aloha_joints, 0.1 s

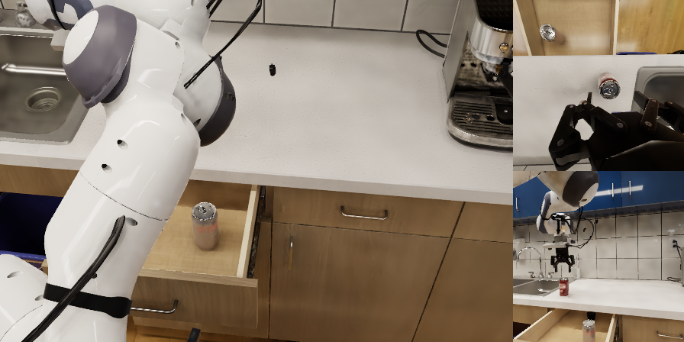R joints 142 -50 -114 -89 -47 107 34, 673 119 336, 0 -1 -100, 1 100 -1, 87. Camera -301 -270 1062, 71 6 -70, 8 -100 0
[2.479, -0.865, -1.984, -1.552, -0.828, 1.860, 0.595, 1.00]

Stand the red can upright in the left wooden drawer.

[2.498, -0.893, -2.000, -1.516, -0.828, 1.852, 0.601, 1.00]
